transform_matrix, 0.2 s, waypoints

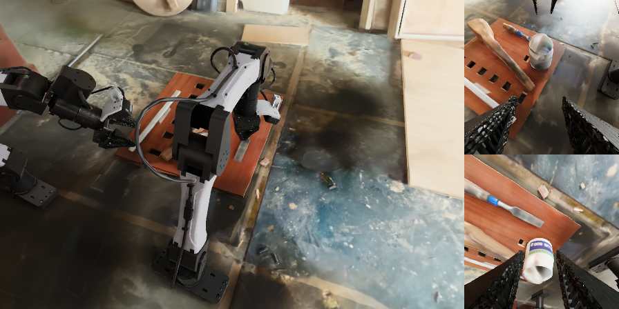R 382 -270 173, -2 7 -100, -82 -57 -2, 50. L 215 -14 207, 40 -58 -71, -82 -57 0, 70. Camera -117 -481 776, 54 27 -80, 43 -90 -1
right matrix: 0.567 -0.823 -0.022 0.382 -0.821 -0.567 0.066 -0.270 -0.067 -0.019 -0.998 0.173; gripper: 0.050
left matrix: 0.399 -0.825 0.400 0.215 -0.582 -0.565 -0.585 -0.014 0.708 0.001 -0.706 0.207; gripper: 0.070

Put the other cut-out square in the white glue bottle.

right matrix: 0.397 -0.917 -0.042 0.397 -0.905 -0.398 0.149 -0.296 -0.153 -0.021 -0.988 0.146; gripper: 0.060
left matrix: 0.399 -0.825 0.400 0.215 -0.582 -0.565 -0.585 -0.014 0.709 0.001 -0.706 0.207
